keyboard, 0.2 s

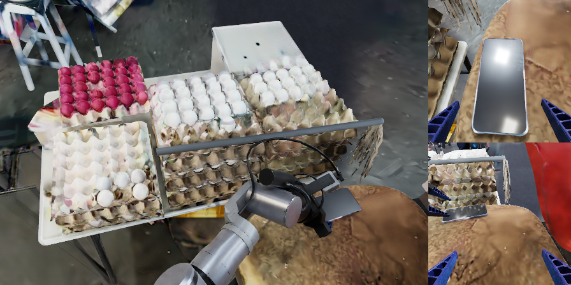R 564 681 141, -14 29 95, 99 3 14, 103. L 335 791 383, 70 64 32, 41 0 -91, 103. Camera 953, 5 80 59, 100 -6 0

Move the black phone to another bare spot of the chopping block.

L> d3 f4
